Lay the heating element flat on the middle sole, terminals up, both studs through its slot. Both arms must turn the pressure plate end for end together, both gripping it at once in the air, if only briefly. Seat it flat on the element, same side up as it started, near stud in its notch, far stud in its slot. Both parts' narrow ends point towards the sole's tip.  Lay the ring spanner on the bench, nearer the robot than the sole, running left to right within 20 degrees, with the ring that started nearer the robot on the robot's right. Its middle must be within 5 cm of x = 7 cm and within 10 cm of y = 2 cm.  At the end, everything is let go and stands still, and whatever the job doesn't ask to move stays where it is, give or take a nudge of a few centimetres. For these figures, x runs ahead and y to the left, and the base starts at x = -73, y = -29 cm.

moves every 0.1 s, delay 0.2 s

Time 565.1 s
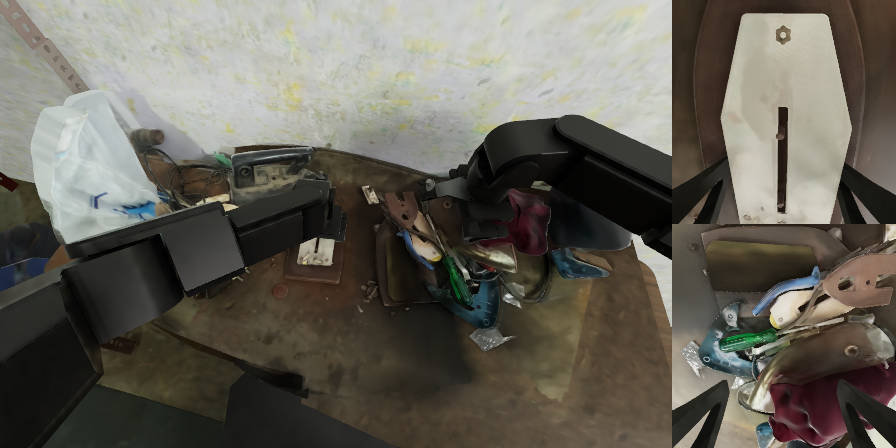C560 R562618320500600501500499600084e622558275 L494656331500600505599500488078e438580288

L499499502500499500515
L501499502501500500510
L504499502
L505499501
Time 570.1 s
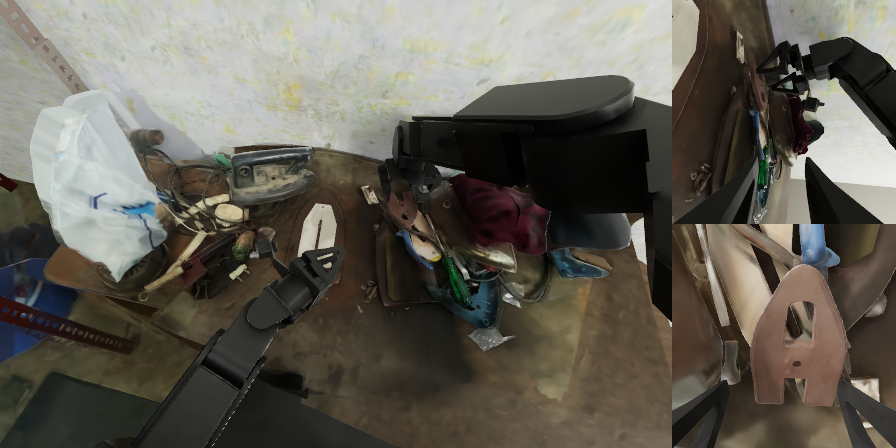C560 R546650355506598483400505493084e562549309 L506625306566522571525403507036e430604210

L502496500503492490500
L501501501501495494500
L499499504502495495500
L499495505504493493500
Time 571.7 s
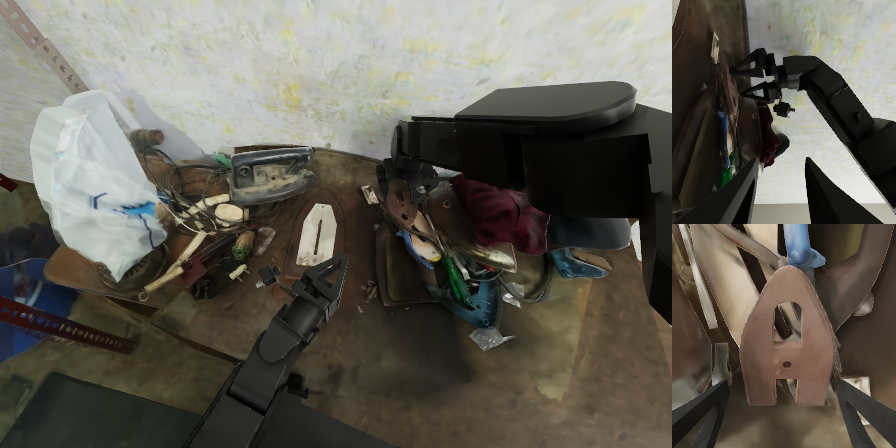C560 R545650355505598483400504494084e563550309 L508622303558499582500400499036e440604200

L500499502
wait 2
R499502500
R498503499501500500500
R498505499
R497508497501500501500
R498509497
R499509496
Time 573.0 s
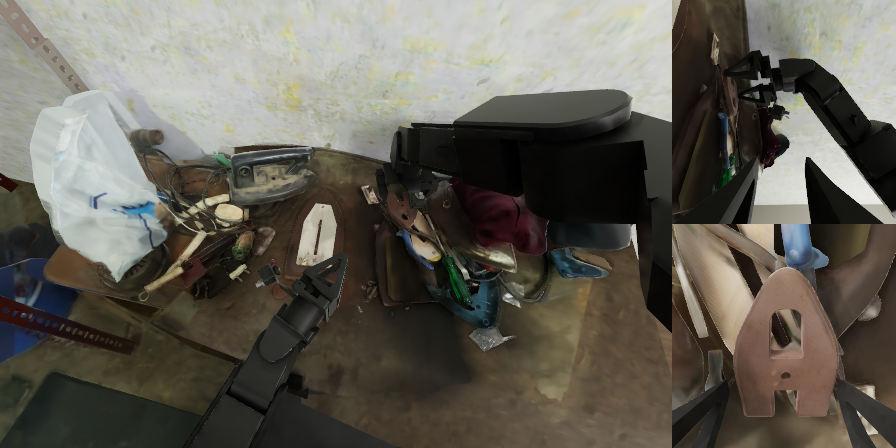C560 R545653354504599485400504495084e563552308 L508621303557499582500400499036e440605200

R499503500500501500495
R498503500500500500495
R498503500500500500490
R498502499499500500490
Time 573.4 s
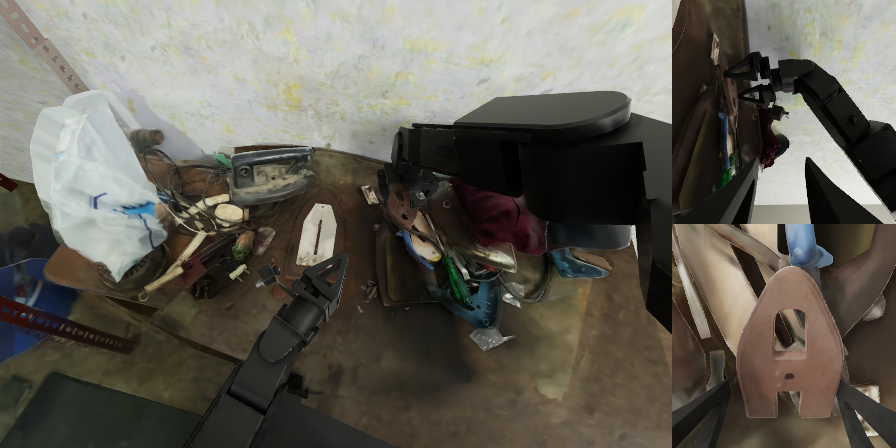C560 R546653354504599485400504495081e563552308 L508621303557499582500400499036e440605200

R500502499499500500490
R501501500500500499490
R501501500500500499495
R499501499500500500495
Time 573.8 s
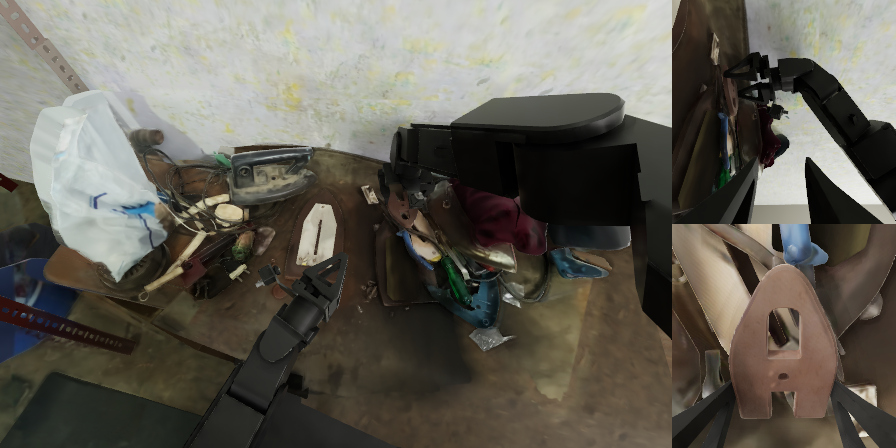C560 R545653354504599485400503495073e562552308 L508621303557499582500400499036e440605200

R499499499500500500495
R499497498500500500505
R499491498
R497485497500500501500
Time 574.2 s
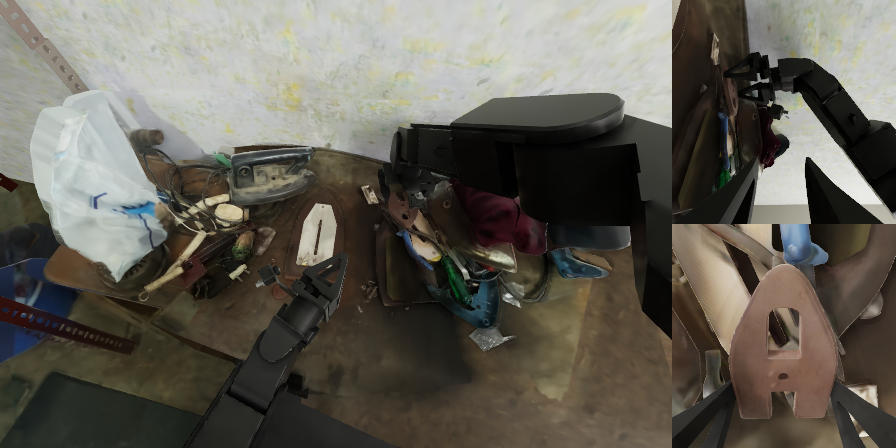C560 R545653354505599485400504496073e563552308 L508621303557499582500400499036e440605200

R496476496501502501500
R493467498502504501500
R484462495503506503500
R479464490505508503500
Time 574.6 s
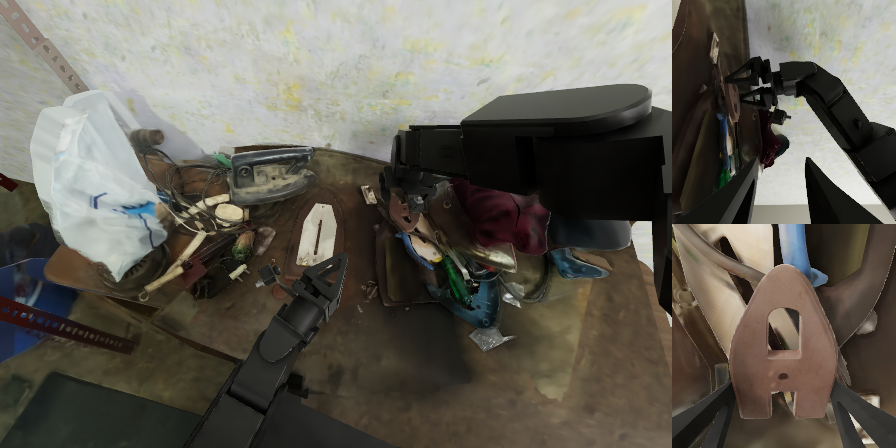C560 R545650350507599484400507500073e568549309 L508621303557499582500400499036e440605200

R474470479504510503500
R472473474504511503500
R476479481503506504500e517503495
R477481480503507504500e516510493
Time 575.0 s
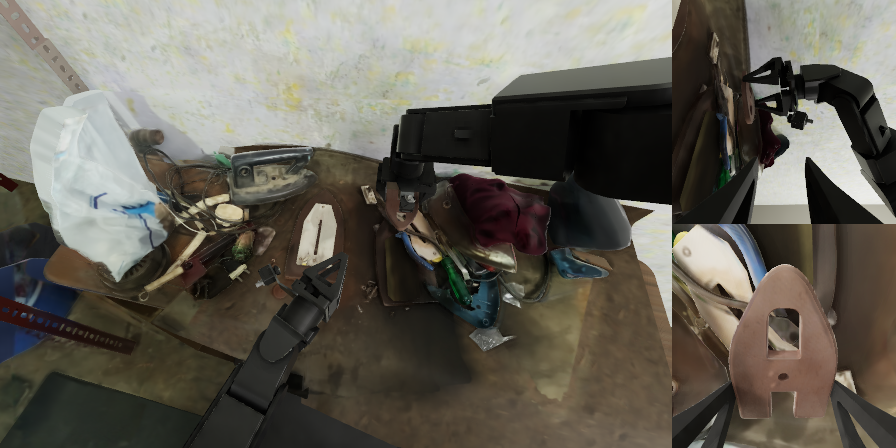C560 R541640345507599491402508518073e576544309 L508621303557499582500400499036e440605200

R481481477505513501500
R480484477502509504500
R475483480503507505500
R481481481504510502500
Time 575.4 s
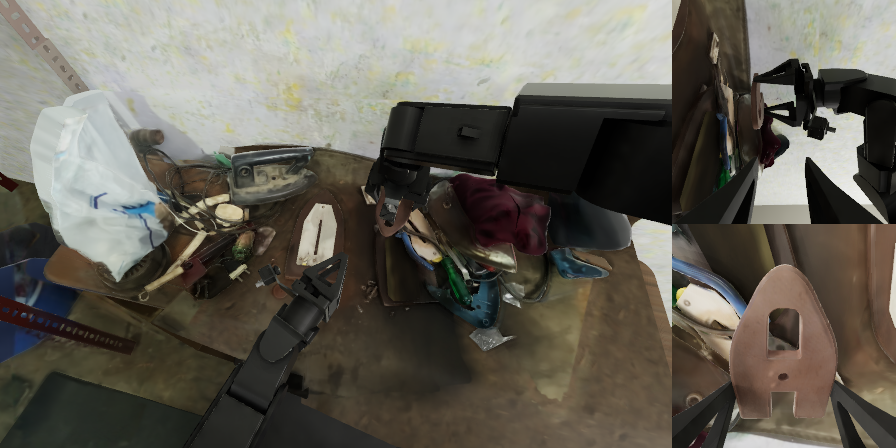C560 R534634338506600497406507534073e582548306 L508621303557499582500400499036e440605200

R476480482503509505500
R479485488502504505500
R485486496503502502500
R489484496503505502500
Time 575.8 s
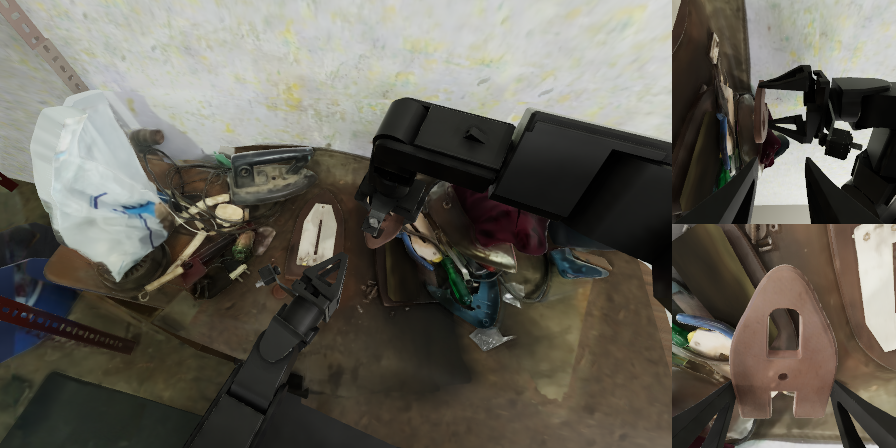C560 R529630330506600500412505547073e584557302 L508621303557499582500400499036e440605200

R494485503505505501500
R496487503503505501500
R497491500502504501500e502496501
R497493499501504501500
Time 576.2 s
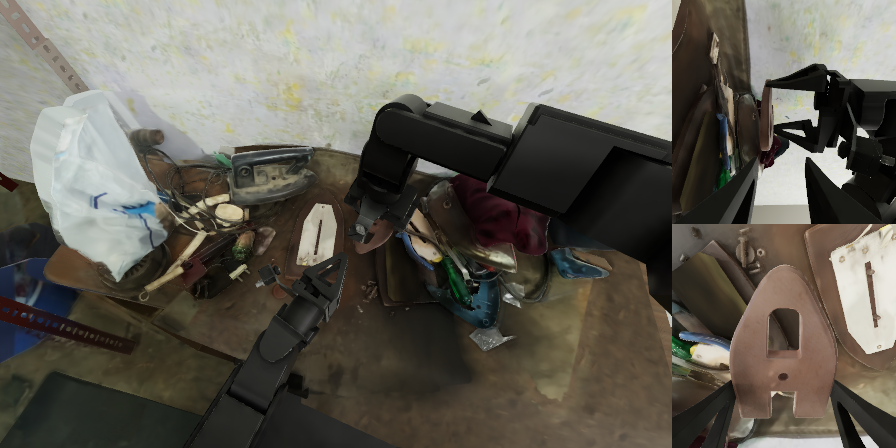C560 R525627326504600503414502551073e584557302 L508621303557499582500400499036e440605200

R499494499502503499500
R499495498501504499500e502483507
R499495497e502476510
R507494504503499498500
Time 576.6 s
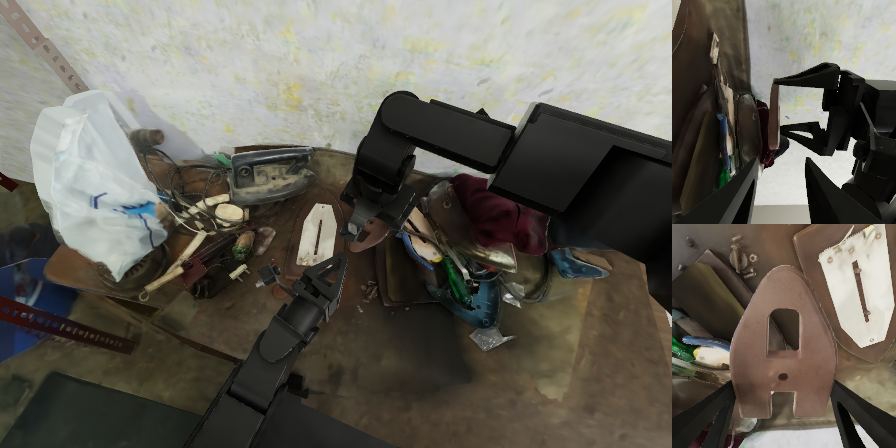C560 R522625324503600504417500556073e584556302 L508621303557499582500400499036e440605200

R505491508503500500500
R501493504
R499493503
R499493503
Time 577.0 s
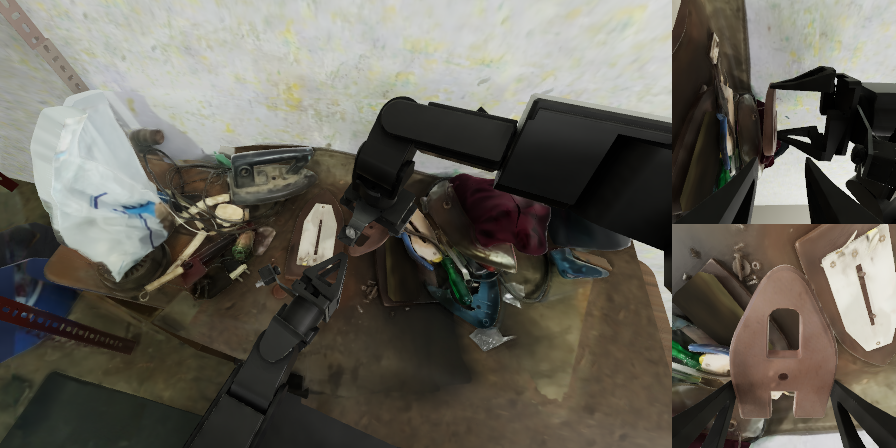C560 R523625323505600504419502558073e584553304 L508621303557499582500400499036e440605200

R499493503
R500496501
hold
hold
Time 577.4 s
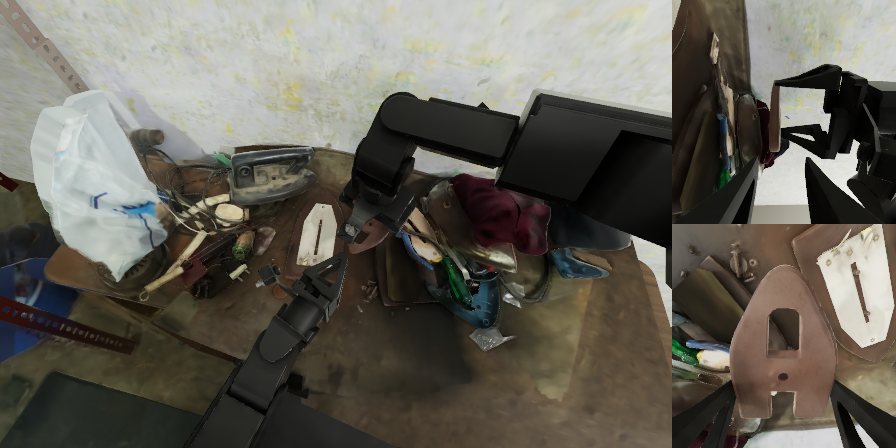C560 R523624324505600505418501557073e584552304 L508621303557499582500400499036e440605200

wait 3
L502502502
L503503505501500501500
L506504509502501501500
Re498481508 L507504513
Re497477510 L508503514
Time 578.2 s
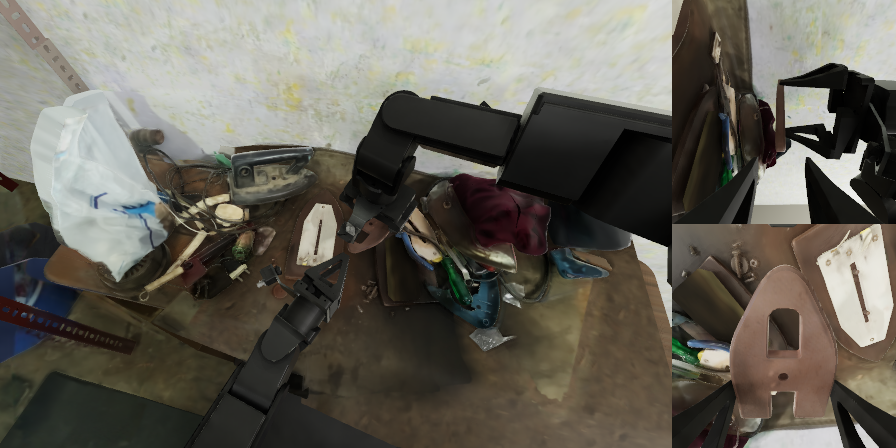C560 R523623324505600505418501557073e585551305 L508623304558500582501400499036e441605201

R505498503502498497500 L509503513501501501500
R499502500 L509502513
R497504497 L510501513
R498503498e497487505 L508500507500501500495
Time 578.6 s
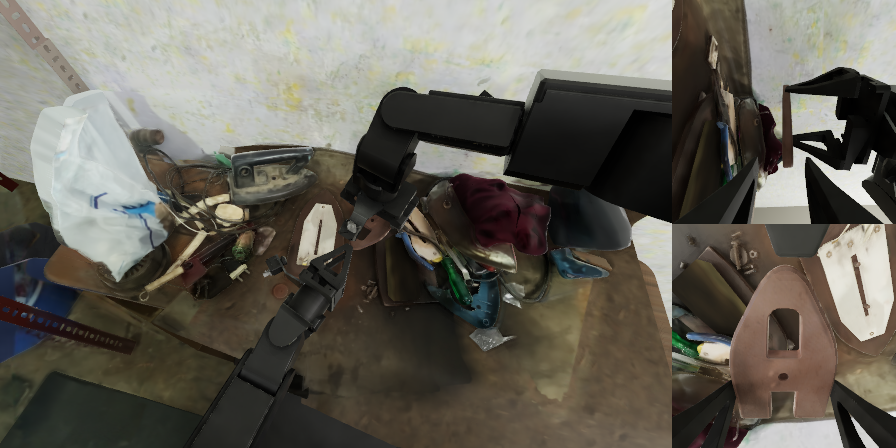C560 R523622325506600507418501557073e584546307 L510623309558499582502400498036e443606206

R500503499e497487505 L506500502500501500495
R504499501 L503501500500501500490
R498497503 L503501500500501500490
R497498502 L502501500500500500490
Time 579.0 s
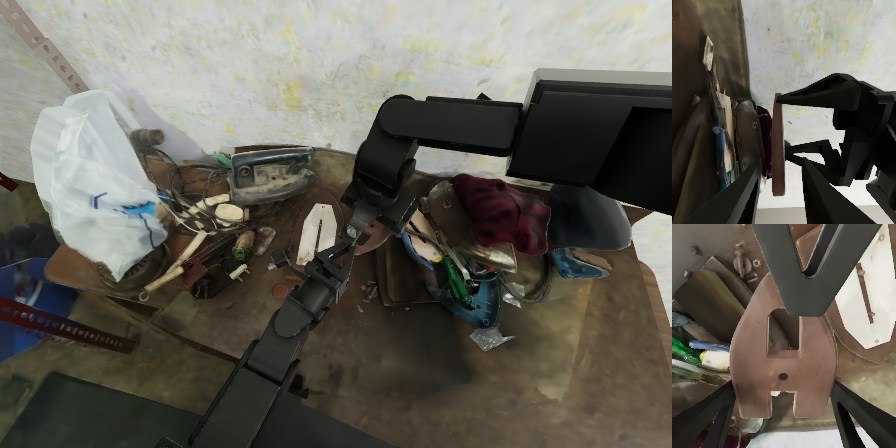C560 R523624324506600505418502557073e583544307 L512623311558499582502400497029e444607208

R498499501 L502501500500501500490
L502500500500501500491
R501502499 L501500501500500500493
L500501500500500500495
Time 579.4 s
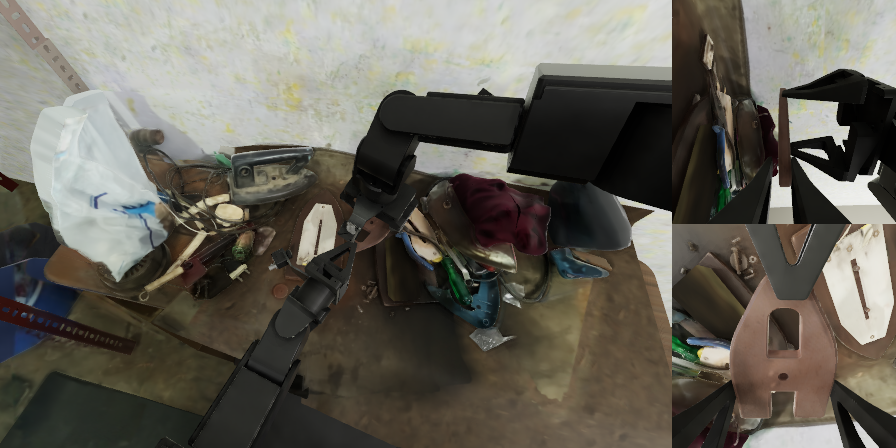C560 R523623325505600506418501557073e583543308 L512623311558499581502400497012e444607209

L500501500500500500495
L500501500500500500495
L500501500500500500495
R500501499500504500500 L499500501500504500505
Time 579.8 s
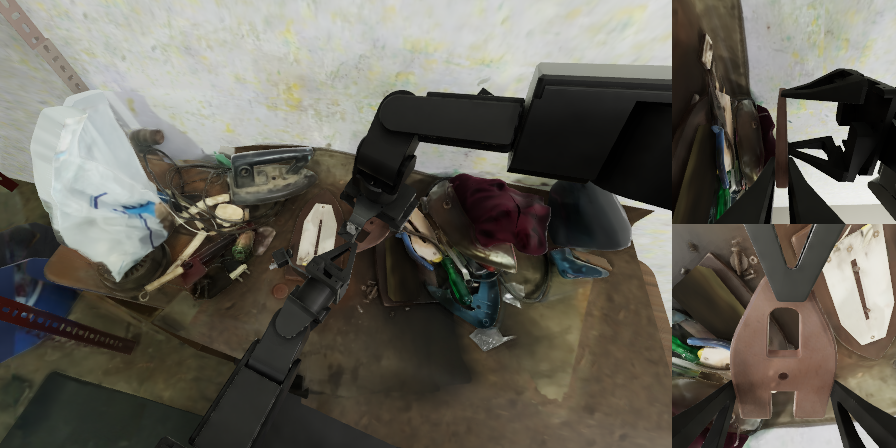C560 R523623325505600506418501557073e583543308 L513623311558499581502400497010e444607209

R501501499500508500500 L497500503500508500500
R500501498500513501500 L495498505501513501500
R499501498500516501500 L492499506502516501500
R501503498499517501500 L494499506502518501500
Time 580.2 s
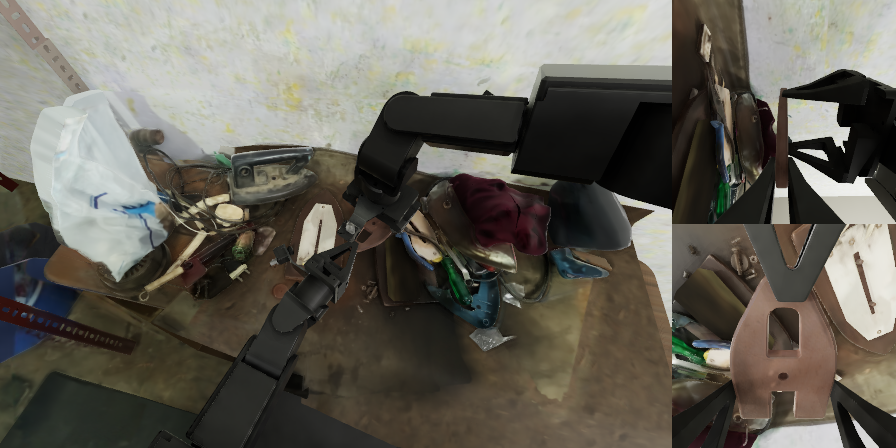C560 R524623324506600506421501562073e584543308 L513623312562499578500400498009e443607210

R502503496499518501500 L495502506500518501500
R501504495499518501500 L495502505500518502500
R501504495499517501500 L496503504501518502500
R501503495499518500500 L496502505501519501500
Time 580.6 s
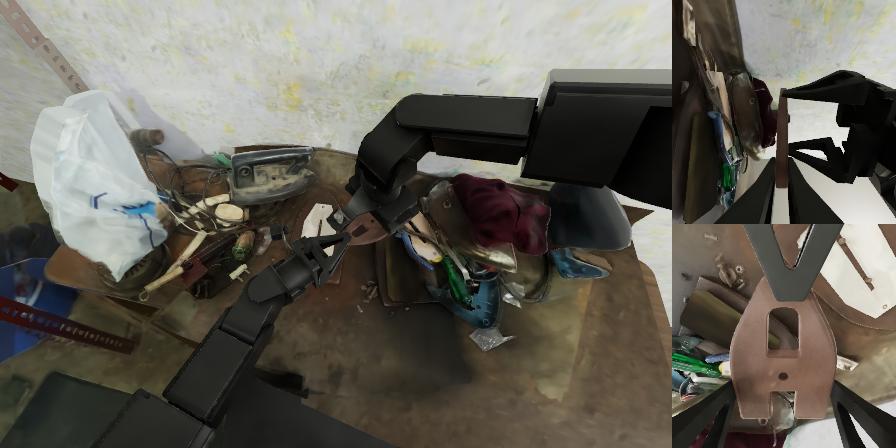C560 R524623324507600505442500581073e587543306 L510623315581498558500400498009e432606223

R500502495499518501500 L497502506501519501500
R498501496499517502500e505502498 L497501507501518502500
R499501495499518501500e504499499 L498501506500518501500
R500500497500515500500 L499500506501517500500
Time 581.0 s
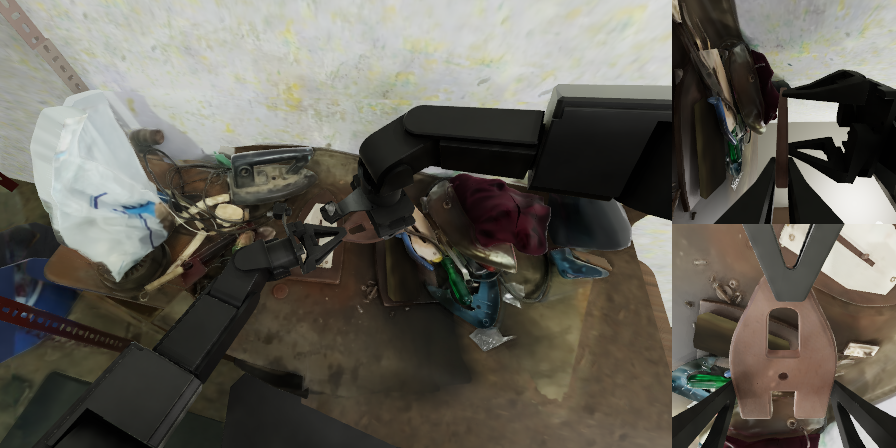C560 R525623323508600503466500594073e590546305 L509624318594499534500400498009e427603237

R500500498500513500500 L499501507501515501500
R501501497499511501500 L499502505500511501500
R500501497499512501500e502496501 L499503503500511501500e505496519
R499501496499514501500e500494502 L500503503500513500500
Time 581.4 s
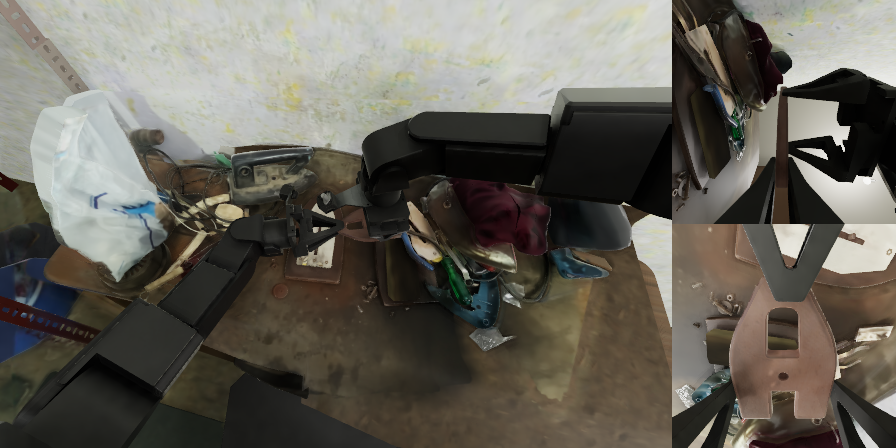C560 R525623322508600502486499599073e591545304 L508623321599499512500400497009e426600250

R502499500500511499500 L503501507500510499500
R502498502500505500500 L503499506500505499500
L502500502
hold
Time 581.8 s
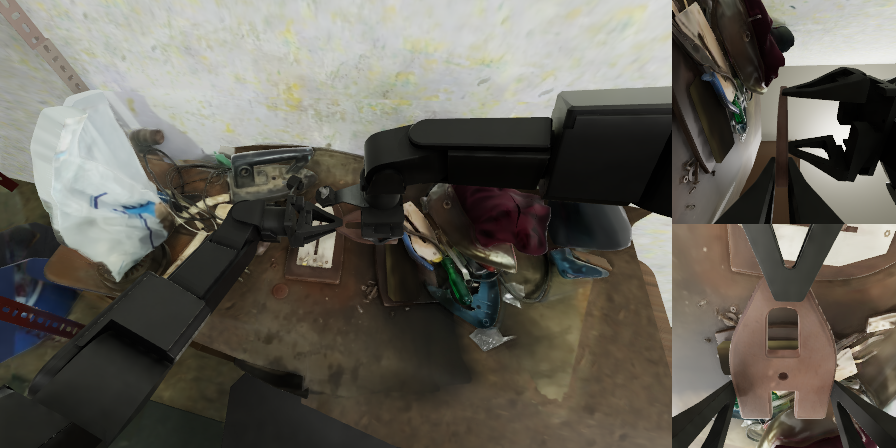C560 R524624321507600500503500600073e591545304 L507624322600500495500400497009e428598258

hold
hold
L501500499500500500526
L501500499500500500526
L500500499500500500516
